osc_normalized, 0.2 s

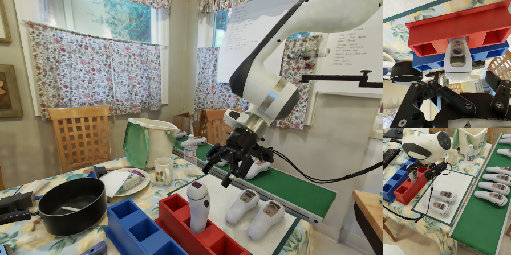R 582 69 193, 38 61 -69, -80 59 7, 84. Camera 456 521 471, 39 -88 -27, -91 -41 4

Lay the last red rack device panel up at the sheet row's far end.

[0.071, 0.093, -0.111, -0.003, 0.000, 0.007, -1.00]
